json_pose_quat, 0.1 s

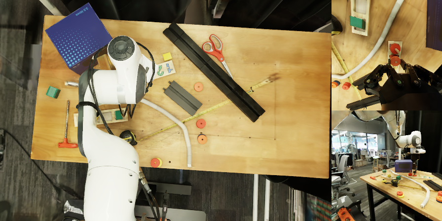R 732 80 57, 0 0 -100, 91 42 0, 35. Camera 547 -51 1023, 6 1 -100, 12 -99 0
{"arm": {"position": [0.732, 0.080, 0.057], "rotation": [0.000, -0.537, -0.844, 0.001], "gripper": 0.035}}

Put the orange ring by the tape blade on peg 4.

{"arm": {"position": [0.732, 0.080, 0.051], "rotation": [-0.001, -0.536, -0.844, 0.001], "gripper": 0.000}}
